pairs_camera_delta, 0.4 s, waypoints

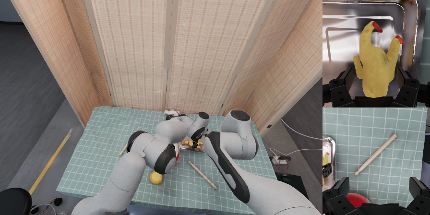R 289 255 812, -2 69 72, -5 72 -69, 85. L 247 270 1174, -4 68 73, -14 72 -68, 61. Camera 1059, 4 -68 -73

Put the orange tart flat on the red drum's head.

R: position x=-81 y=+27 z=+20 rotation rx=+3.3 ry=-12.7 rz=-14.0 | L: position x=-22 y=-71 z=-75 rotation rx=-1.7 ry=+8.4 rz=+9.5
